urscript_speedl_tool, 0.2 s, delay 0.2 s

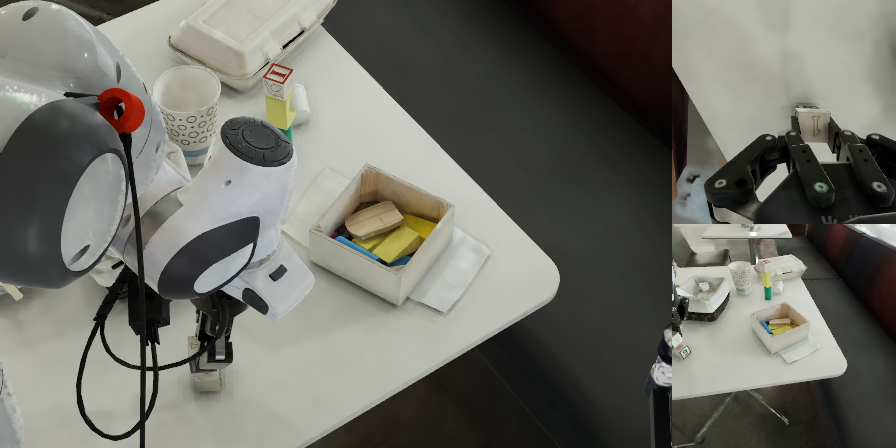R -143 1093 699, -22 98 -3, -13 0 99, 30. Camera 1163, 0 78 63, 100 0 0

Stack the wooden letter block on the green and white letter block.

speedl(in_tool([-0.002, 0.000, 0.000, 0.00, 0.00, 0.00]), a=5)
rq_move(254)
